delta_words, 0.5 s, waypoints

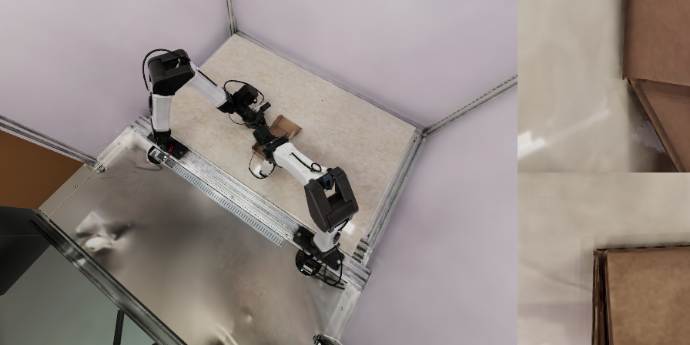R 86 776 318, 22 92 34, -80 -3 60, 8. L 34 808 467, 73 61 -31, 51 -79 -34, 0. Camera 819, 0 96 30, 100 0 0

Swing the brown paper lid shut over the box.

R right 0 tipaway 0 close 4 L right 21 up 7 near 11 tipright 2
